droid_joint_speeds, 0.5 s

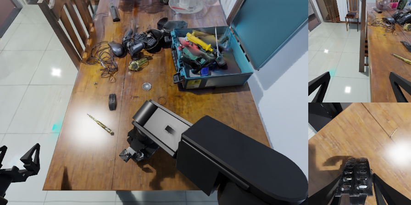R joints -63 22 89 -63 33 71 -37, 546 -134 30, -31 26 -91, 67 74 -2, 48. L joints -4 -4 2 105 5 0 -31, 557 230 115, 94 1 -35, 2 -100 1, 99. Torso joints 20. Base. Camera 421 -180 611, 49 -2 -87, -5 -100 0

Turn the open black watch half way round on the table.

[0.40, 0.07, -0.90, 0.02, -0.90, 0.33, 1.41, 0.94, 0.00, 0.00, 0.00, 0.00, 0.00, 0.00, 0.00, 0.01, 0.000, 0.000, 0.000, 0.000]
